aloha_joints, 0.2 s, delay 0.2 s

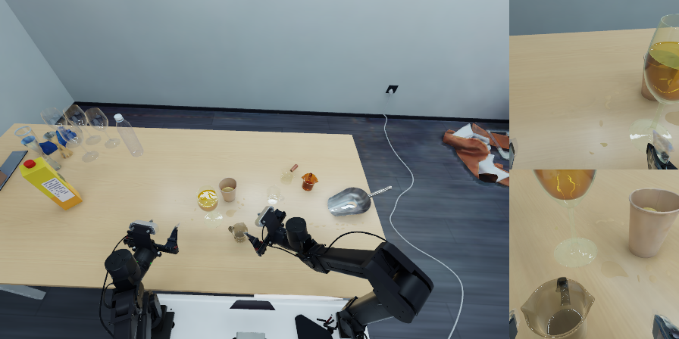R joints 41 88 28 40 -16 -7, 276 -1 105, 49 80 -35, 85 -53 -1, 86. L joints 17 6 9 -14 27 6, 237 295 158, 96 -16 -22, -16 -99 1, 86. Camera -86 -2 872, 62 1 -78, 3 -100 1
[0.294, 0.109, 0.154, -0.252, 0.466, 0.106, 0.98, 0.710, 1.535, 0.483, 0.698, -0.274, -0.119, 0.98]

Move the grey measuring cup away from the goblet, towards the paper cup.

[0.294, 0.109, 0.154, -0.252, 0.466, 0.106, 0.99, 0.764, 1.414, 0.372, 0.635, -0.212, -0.114, 0.99]
